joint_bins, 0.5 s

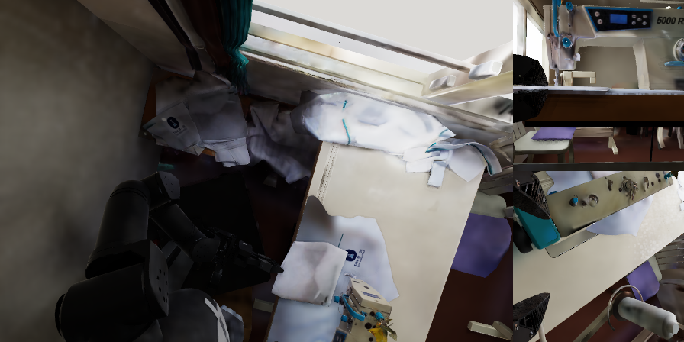R joints 43 -53 -78 -124 -6 62 96, 273 -548 357, 48 27 -83, 51 -86 2, 92. L joints 3 32 -77 -86 -62 32 44, 245 -25 9, 78 -62 -1, -1 0 -100, 2. Camera 269 402 952, -2 -9 -100, 97 -26 1

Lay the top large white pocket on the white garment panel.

128 128 128 128 128 128 128 255 128 128 128 128 128 128 128 87
